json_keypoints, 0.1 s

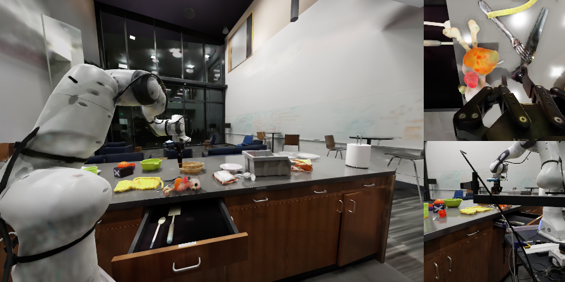R 630 202 143, 2 0 -100, 80 60 2, 35. Camera -78 -401 409, 89 44 -11, 45 -90 -1
{"arm": {"points": [627.6, 202.8, 263.2, 608.4, 186.0, 142.7, 652.3, 218.7, 143.6]}}

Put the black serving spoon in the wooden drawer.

{"arm": {"points": [669.6, 250.0, 219.9, 647.7, 234.6, 99.8, 691.2, 266.4, 99.9]}}
